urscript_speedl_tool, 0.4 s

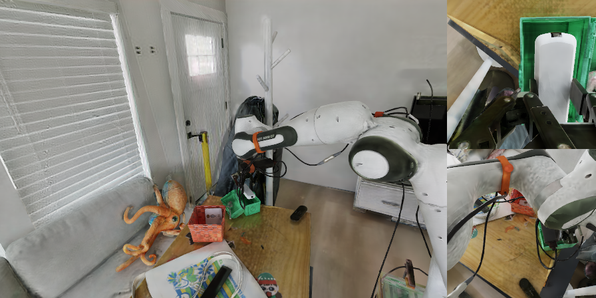R 72 544 850, 0 100 0, -95 0 -30, 39. Camera 635, -2 37 93, 100 6 0

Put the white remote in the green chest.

speedl(in_tool([0.000, 0.006, 0.019, 0.00, 0.00, -0.02]), a=5)
rq_move(255)
